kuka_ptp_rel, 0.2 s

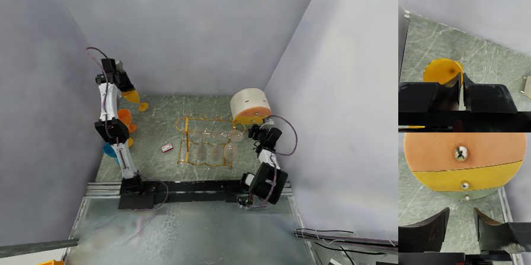R joints -28 65 24 21 -29 -6, 328 -391 138, 95 4 -31, 2 -100 -7, 52. L joints 9 127 141 -59 12 -15, 545 365 268, 73 -9 -68, 20 -92 34, 4. Camera -193 1 961, 52 -4 -85, -2 -100 4

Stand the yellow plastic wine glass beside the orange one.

R: PTP_REL {A1 -0.15, A2 0.16, A3 -0.10, A4 0.37, A5 -0.30, A6 -0.26}
R: GRIP(51.2)
L: PTP_REL {A1 -0.39, A2 3.50, A3 2.55, A4 1.51, A5 -6.21, A6 5.51}
L: GRIP(0.0)
